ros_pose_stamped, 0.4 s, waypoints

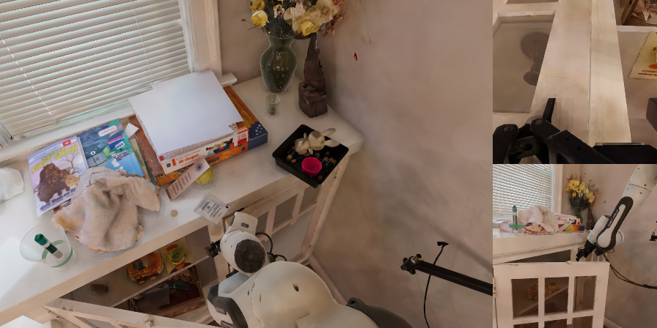R 668 -262 209, 51 -21 -84, 26 96 -8, 89. Camera 307 4 1153, 45 -43 -78, -69 -72 1
pose: {position: {x: 0.6676, y: -0.2625, z: 0.2092}, orientation: {x: 0.114, y: 0.951, z: -0.078, w: 0.276}}
gripper: {position: 0.0886}

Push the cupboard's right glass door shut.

pose: {position: {x: 0.6795, y: -0.2607, z: 0.2097}, orientation: {x: 0.106, y: 0.949, z: -0.079, w: 0.286}}
